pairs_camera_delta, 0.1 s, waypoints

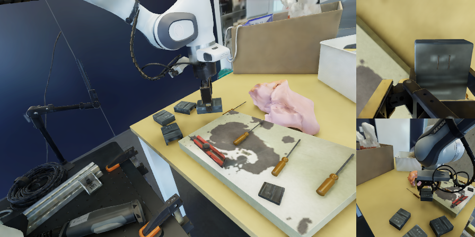R 115 -49 637, 21 85 48, 16 -51 84, 66. Camera 377, -22 -84 -49

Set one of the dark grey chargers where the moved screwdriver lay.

position x=+11 y=+10 z=-32 rotation rx=-3.0 ry=-14.9 rz=-9.7 grip=-40
